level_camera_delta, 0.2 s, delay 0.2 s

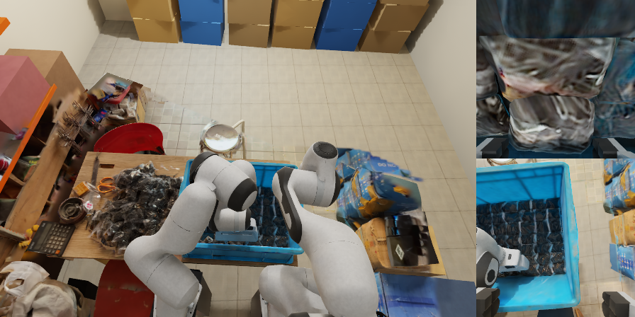R 253 903 422, -2 100 0, 99 2 -16, 78. L 27 1324 339, 0 81 -58, 100 -2 -3, 63. Camera 1382, 2 85 53, 100 -3 0

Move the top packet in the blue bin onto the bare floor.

L462342554516500501501
